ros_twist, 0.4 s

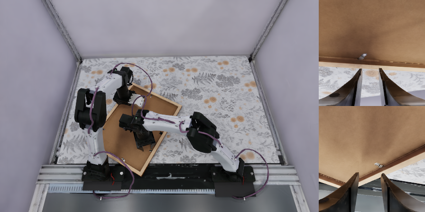R 122 102 46, 0 0 -100, 30 -95 0, 36. L 385 257 43, 0 1 -100, -94 33 1, 25. Camera -158 19 959, 49 2 -87, 1 -100 -2

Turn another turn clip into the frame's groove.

right_twist: {linear: {x: 0.003, y: -0.006, z: 0.000}, angular: {x: 0.00, y: 0.01, z: -0.06}}
right_gripper: {position: 0.036}
left_twist: {linear: {x: 0.000, y: 0.000, z: 0.002}, angular: {x: 0.00, y: 0.00, z: 0.00}}
left_gripper: {position: 0.025}
